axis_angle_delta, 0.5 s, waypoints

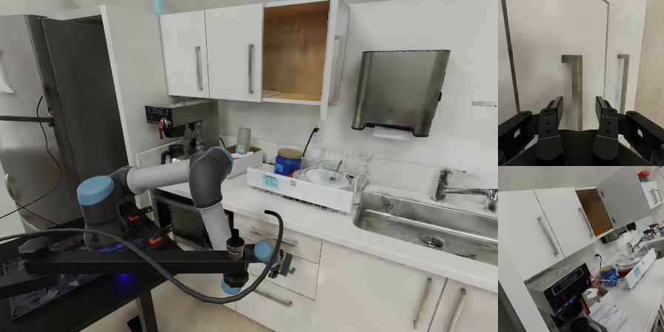R 585 -400 -239, 59 17 -79, -76 -22 -61, 40. Camera -196 -978 657, 66 66 -37, 71 -71 0

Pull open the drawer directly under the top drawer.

position: 1.6 0.5 -2.5; rotation: 0.52 -0.27 -0.81 0.2; gripper: 4.0
